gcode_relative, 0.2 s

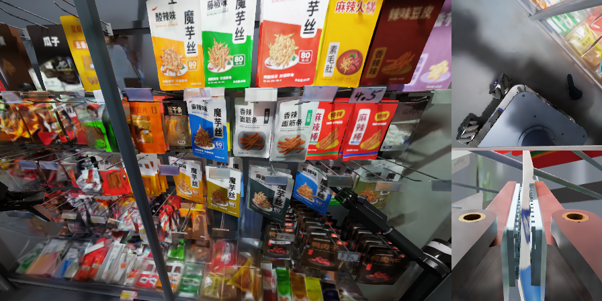R 619 -460 127, 72 55 42, 61 -79 0, 4. L 344 490 197, 29 -1 -96, 60 -78 19, 84. Base. Camera 93 -1 502, 93 0 -38, -1 -100 -1

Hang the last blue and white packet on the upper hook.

T1 G91 G1 X-11.3 Y0.8 Z2.9 A1.1 B0.6 C2.7 S2.4
